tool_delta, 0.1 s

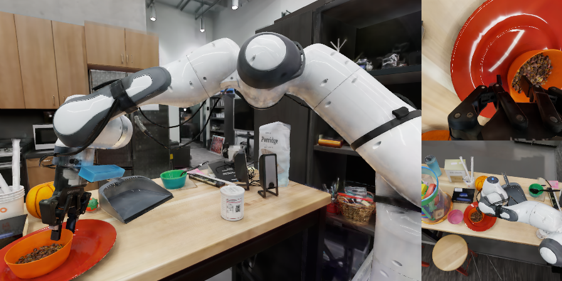R -370 298 478, -11 97 -22, -12 -24 -96, 40. Camera 344, 0 15 99, 100 1 0

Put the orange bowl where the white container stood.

R500498501502497500500
